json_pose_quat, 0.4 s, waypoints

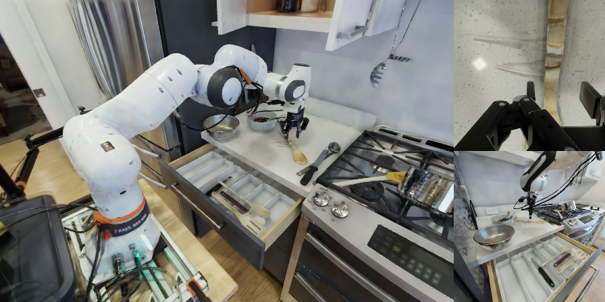R 797 13 54, 3 0 -100, 87 -50 3, 52. Camera -41 -505 637, 52 63 -58, 76 -64 -2
{"arm": {"position": [0.797, 0.013, 0.054], "rotation": [0.007, 0.865, 0.501, 0.014], "gripper": 0.052}}

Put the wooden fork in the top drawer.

{"arm": {"position": [0.799, 0.014, 0.014]}}
